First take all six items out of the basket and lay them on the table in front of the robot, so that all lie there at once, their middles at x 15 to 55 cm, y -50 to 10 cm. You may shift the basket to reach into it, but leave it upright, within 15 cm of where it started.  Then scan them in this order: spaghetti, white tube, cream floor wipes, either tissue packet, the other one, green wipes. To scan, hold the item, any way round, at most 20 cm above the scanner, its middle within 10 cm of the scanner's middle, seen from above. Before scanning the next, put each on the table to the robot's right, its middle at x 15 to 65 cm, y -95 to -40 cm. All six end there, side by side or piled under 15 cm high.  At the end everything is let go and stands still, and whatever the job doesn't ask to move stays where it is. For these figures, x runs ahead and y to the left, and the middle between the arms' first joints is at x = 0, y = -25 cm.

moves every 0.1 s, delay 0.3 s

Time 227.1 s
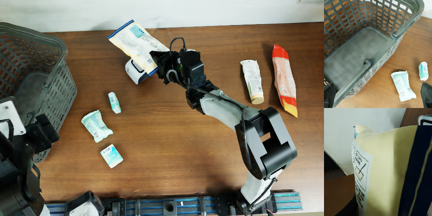C569 R487679367430525567506595471028 L417637295468561572591500541090

R500502500
R500502500
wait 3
R512504500500504499490
R524507500500508499490
R538510499500513498490
R549516498500517497490
R554520501499519497490
R556524502498520496490
R556525501497520496490
R553524499498520497490
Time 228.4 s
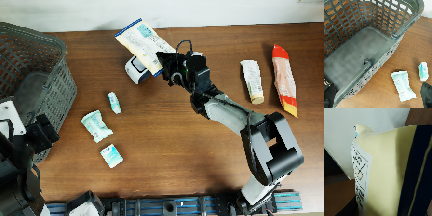C569 R498679366439523576503596474028 L417637295468561572591500541090

R554524499498520497490
R555527498497520496490
R554528498497519496490
R554530498497519496490
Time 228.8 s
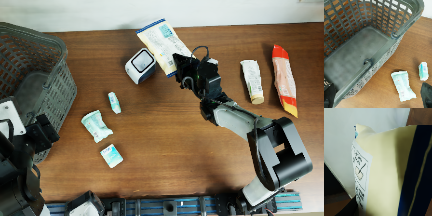C569 R511683367453523585500597474028 L417637295468561572591500541090

R553532496497519495490
R551533495496518495490
R550537495495518495490
R550541494495518495490
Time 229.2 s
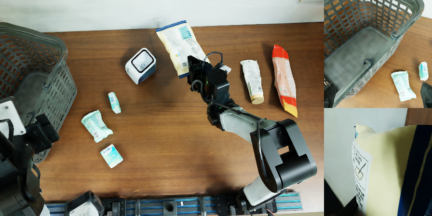C569 R523687368466524591498597474028 L417637295468561572591500541090

R548545494494518495490
R547556493492517494490
R546563491491516494490
R543562490490515495490
